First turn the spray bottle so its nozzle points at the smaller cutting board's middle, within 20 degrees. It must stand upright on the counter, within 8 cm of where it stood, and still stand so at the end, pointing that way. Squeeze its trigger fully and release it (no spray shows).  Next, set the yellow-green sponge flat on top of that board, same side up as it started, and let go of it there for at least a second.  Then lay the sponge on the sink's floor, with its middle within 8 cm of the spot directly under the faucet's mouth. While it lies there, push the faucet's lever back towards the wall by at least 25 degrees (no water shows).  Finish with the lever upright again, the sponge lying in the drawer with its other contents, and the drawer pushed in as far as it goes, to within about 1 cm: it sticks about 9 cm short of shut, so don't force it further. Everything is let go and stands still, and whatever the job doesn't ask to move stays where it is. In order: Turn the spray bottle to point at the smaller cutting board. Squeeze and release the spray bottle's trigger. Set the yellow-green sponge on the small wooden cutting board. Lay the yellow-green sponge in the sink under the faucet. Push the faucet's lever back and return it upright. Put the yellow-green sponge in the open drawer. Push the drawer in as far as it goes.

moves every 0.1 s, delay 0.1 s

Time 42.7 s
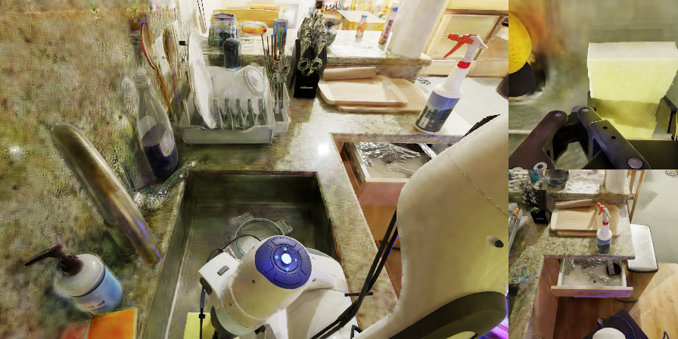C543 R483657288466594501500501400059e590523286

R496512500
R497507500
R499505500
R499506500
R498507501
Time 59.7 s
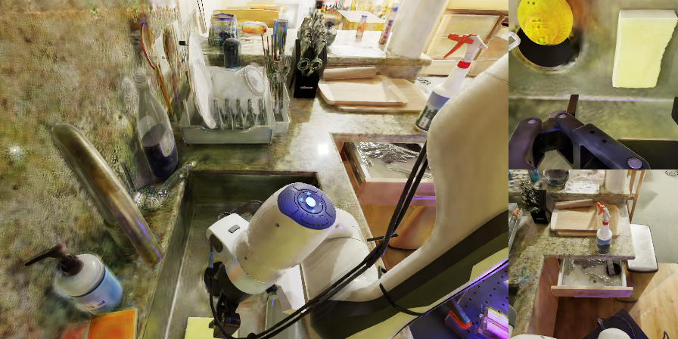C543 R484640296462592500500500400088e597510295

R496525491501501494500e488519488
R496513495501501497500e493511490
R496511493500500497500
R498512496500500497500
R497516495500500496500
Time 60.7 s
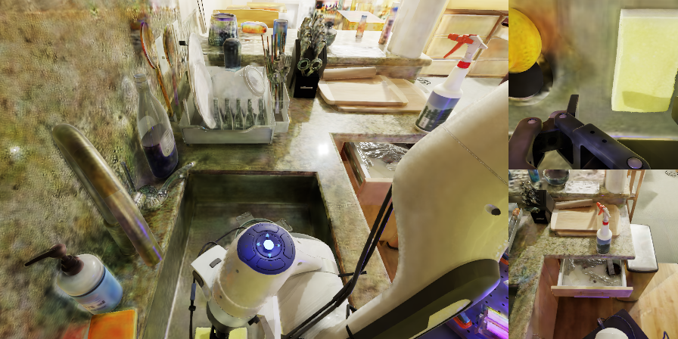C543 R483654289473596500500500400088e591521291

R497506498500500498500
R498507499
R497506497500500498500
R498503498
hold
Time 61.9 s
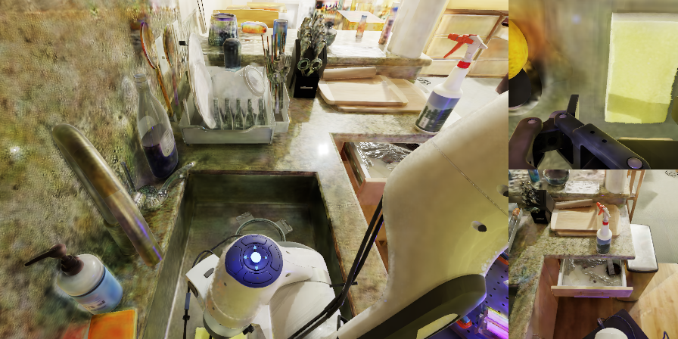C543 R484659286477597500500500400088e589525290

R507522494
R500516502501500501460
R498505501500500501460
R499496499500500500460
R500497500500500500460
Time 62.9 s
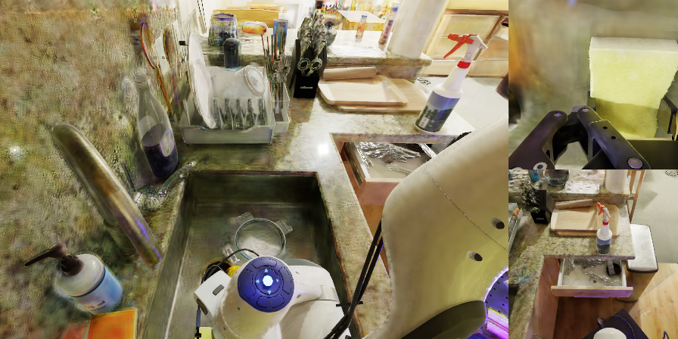C543 R486665283476597500501500400059e589526288

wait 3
R502476501
R504452502
R512436505
R518441507
R523451510
R526453511
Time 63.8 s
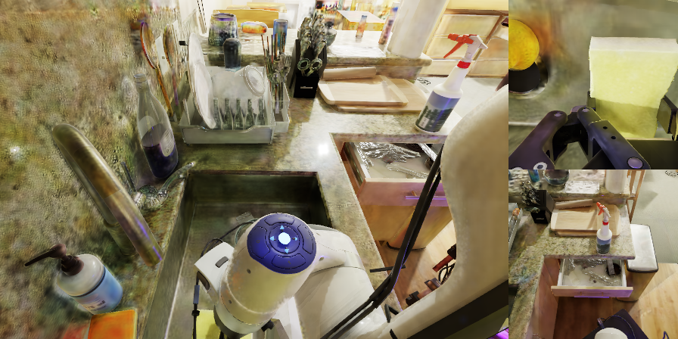C543 R490641285476597500501501400060e598509289

R530450511
R530450511
R530452512
R529453512
R518473506
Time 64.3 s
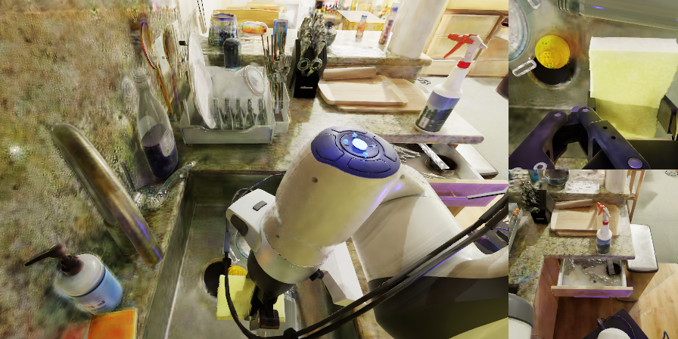C543 R502617291476597501501501400060e615491291

R507493500
R499507497
R498503499
R500496500
R502497500
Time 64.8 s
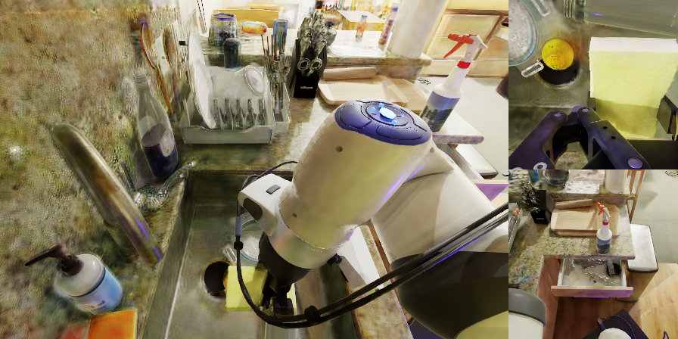C543 R506611293476597500501500400060e621486291

hold
hold
hold
hold
R502501509500502500490e501500502
R507502534500508500490e504498508
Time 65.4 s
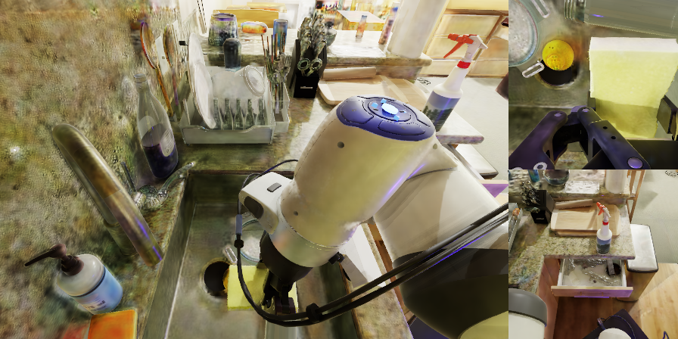C543 R507611293476597500501500400060e622486292

R517502568501516500490e509496516
R532502598501522500490e515494522
R549503615502527500490e521492525
R567504624502532500490e525492525
R586504624501535499490e529492524
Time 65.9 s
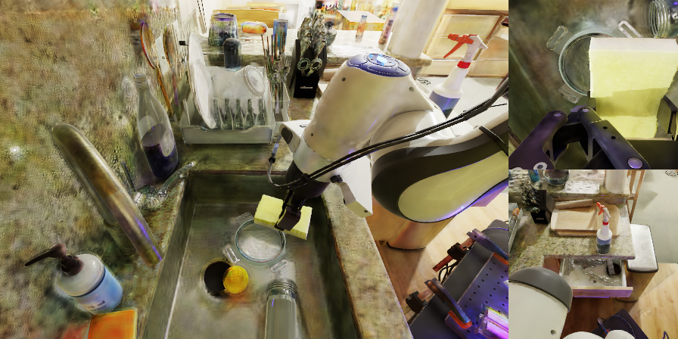C543 R520612332478597508468501405059e627484300

R603503617501536499490e533491521
R615503603501537500490e535491517
R623504585501537500490e535492512
R624504565500535501490e534493507
R616503546501532501490e531493502
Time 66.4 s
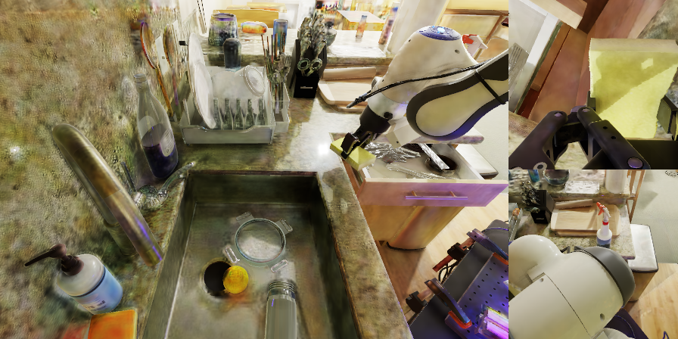C543 R583615394491597521411501455059e645480311

R603503529501528501490e526494498
R585503515500524500490e520496497
R562501507500517500490e515497496
R534499502500509500490e508498496
R510500499500503500490e503499498
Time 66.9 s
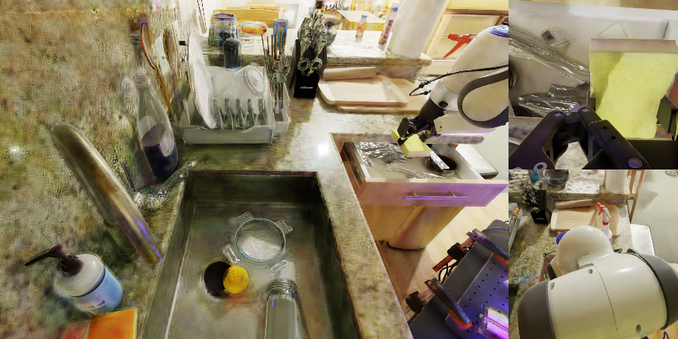C543 R628617407499597524400500496059e656478311

hold
hold
hold
hold
hold
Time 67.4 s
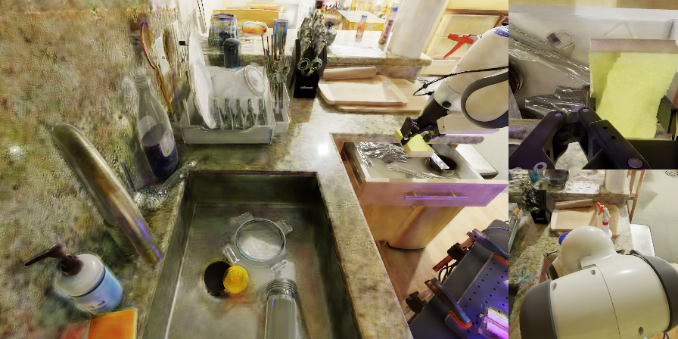C543 R630617406500597524400500499059e657477310

hold
hold
R500512502
R500523503
R500532505
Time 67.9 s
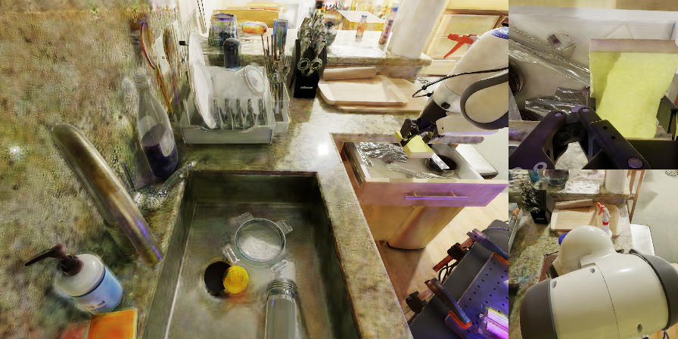C543 R631617406500597523400501499059e657478311

R500530506
R499527506
R499527505
R500529505
R500528505
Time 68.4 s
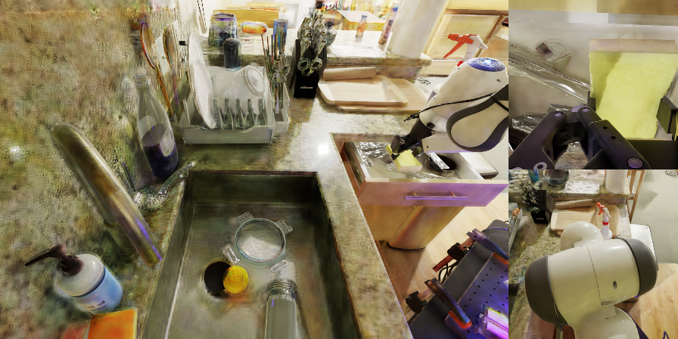C543 R630633408500597523400501499059e652484325

R499527506
R499526505
R500517504
R500514503
R501512503
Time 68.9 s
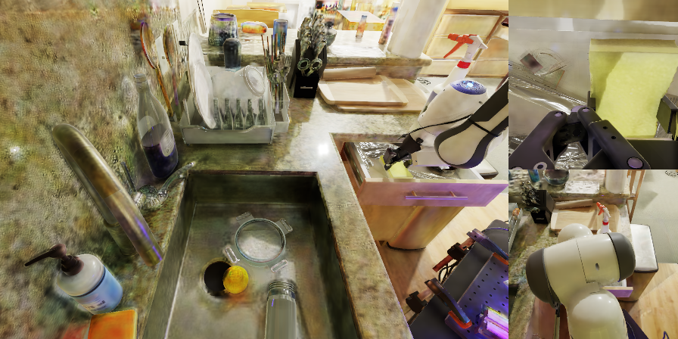C543 R630647410500597523400500499059e647494337

R500516503
R500513503
R500509502
R500506502
R500507502
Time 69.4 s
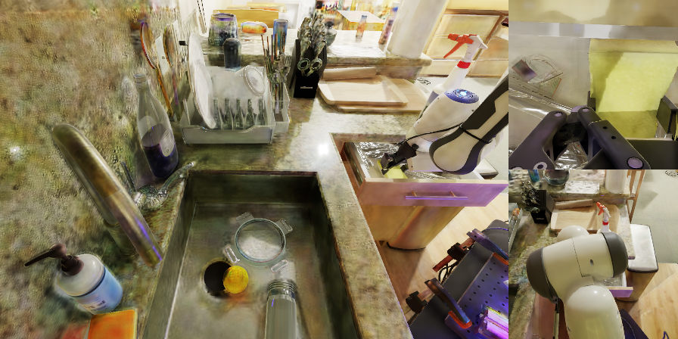C543 R630653411500597523400500499059e645498341

R500508502
R501508501
R500506501
R500503501501500500520
R500501501501500500520
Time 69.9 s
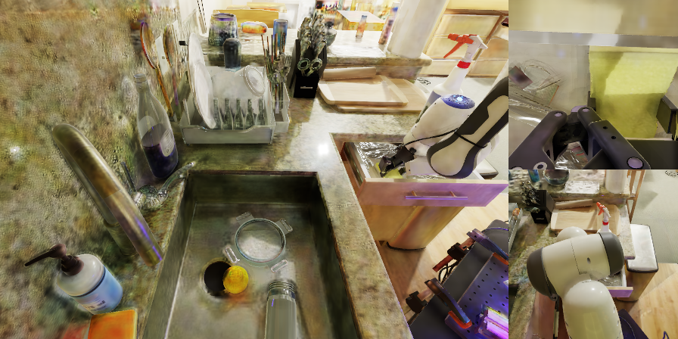C543 R630656411500597523400500498059e643500343

R501500501500501500520
R501501500500501500514
R501500500500500500505
hold
hold
